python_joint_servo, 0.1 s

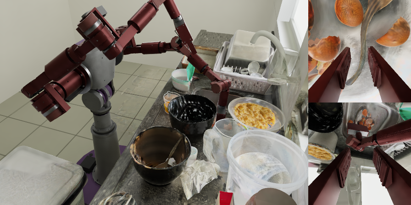R joints 37 101 13 -50 95 95 -136, 499 86 525, 46 18 -87, -36 93 0, 31. L joints -13 95 52 -42 -148 65 -32, 675 116 43, 1 -13 -99, 8 -99 13, 24. Camera 699 -1010 975, -28 78 -56, 94 34 0
right.servo_j([0.652, 1.764, 0.220, -0.869, 1.659, 1.656, -2.367])
right.gripper.move(0.031)
left.servo_j([-0.221, 1.658, 0.913, -0.725, -2.585, 1.143, -0.567])
left.gripper.move(0.024)

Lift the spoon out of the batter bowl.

right.servo_j([0.645, 1.762, 0.217, -0.873, 1.658, 1.652, -2.364])
left.servo_j([-0.285, 1.627, 0.857, -0.777, -2.543, 1.178, -0.600])
